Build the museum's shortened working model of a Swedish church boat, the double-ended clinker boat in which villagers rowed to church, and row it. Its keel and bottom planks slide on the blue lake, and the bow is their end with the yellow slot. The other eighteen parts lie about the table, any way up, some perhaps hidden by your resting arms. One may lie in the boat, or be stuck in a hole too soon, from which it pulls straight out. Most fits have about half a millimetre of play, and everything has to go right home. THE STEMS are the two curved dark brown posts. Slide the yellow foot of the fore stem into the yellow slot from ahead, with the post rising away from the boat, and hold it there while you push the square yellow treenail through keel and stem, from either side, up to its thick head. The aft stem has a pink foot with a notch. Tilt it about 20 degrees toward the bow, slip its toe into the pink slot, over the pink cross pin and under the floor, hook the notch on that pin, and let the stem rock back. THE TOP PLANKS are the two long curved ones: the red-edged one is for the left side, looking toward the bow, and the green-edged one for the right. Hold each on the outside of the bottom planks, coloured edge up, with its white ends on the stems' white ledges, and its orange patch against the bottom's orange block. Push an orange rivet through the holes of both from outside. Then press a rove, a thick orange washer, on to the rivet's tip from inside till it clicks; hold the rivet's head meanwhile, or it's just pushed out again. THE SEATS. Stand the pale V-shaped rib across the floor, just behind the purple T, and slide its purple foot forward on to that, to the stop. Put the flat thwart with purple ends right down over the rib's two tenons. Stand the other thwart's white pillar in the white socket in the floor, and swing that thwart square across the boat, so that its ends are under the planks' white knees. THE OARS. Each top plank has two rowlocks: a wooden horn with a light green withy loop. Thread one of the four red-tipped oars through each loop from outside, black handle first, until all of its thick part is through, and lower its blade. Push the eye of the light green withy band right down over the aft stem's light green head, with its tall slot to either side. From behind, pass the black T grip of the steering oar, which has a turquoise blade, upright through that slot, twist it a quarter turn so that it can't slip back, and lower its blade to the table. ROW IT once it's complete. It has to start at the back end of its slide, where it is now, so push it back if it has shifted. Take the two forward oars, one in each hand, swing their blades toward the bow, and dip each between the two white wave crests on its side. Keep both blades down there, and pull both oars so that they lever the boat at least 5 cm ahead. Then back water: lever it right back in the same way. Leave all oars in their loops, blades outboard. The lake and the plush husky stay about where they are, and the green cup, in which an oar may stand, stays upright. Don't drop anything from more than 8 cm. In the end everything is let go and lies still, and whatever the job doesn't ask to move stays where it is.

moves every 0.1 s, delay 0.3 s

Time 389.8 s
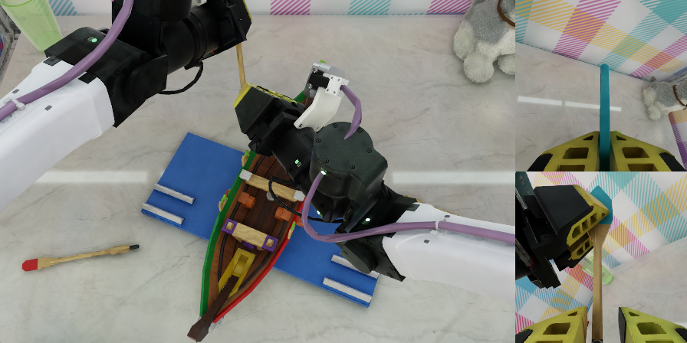C563 R498618341447500585558573536020 L494609366542548577583445489005

R508497494502502502500
R507496495502502502500
R507496495502502502500
R507496495502502502500
R507496495502502502500
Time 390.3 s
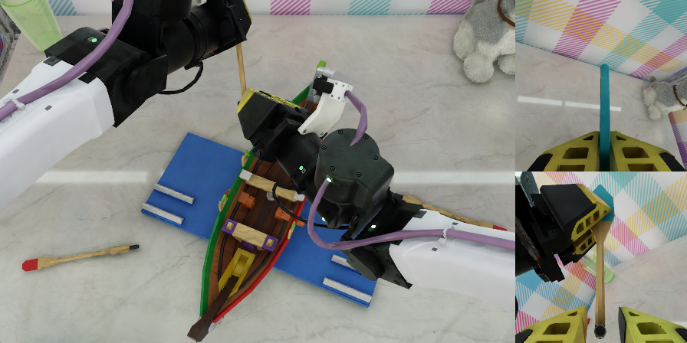C563 R498618339446501584557573536020 L494609366542548577583445489005

R506496497502502502500
R504496499
R502498500
hold
hold
hold
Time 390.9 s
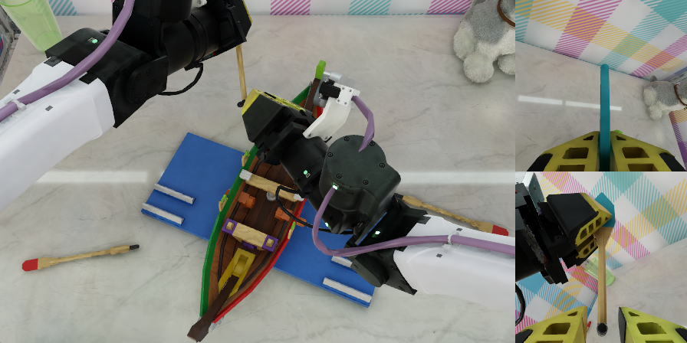C563 R500617338447498585557574537020 L494610366542548577583445490005

hold
R509513494493503489500
R519525490487506478500
R539534480481509468540
R555544475477510462540
R568555471474510460527
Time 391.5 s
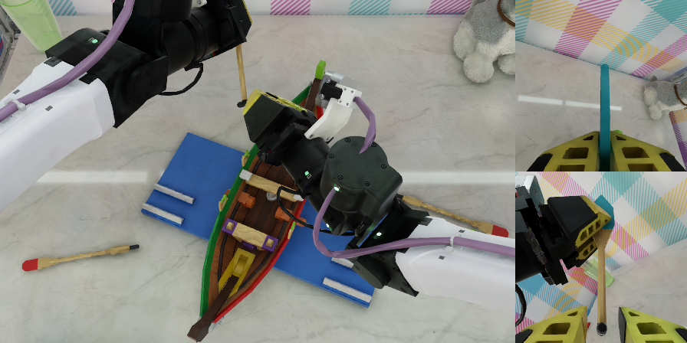C563 R501617337449500586559573535020 L494610366542549577583445490005

R575564468471509459508
R576572468468508461500
R579572469468507464500
R577571469467506468500
R574569467466503471500
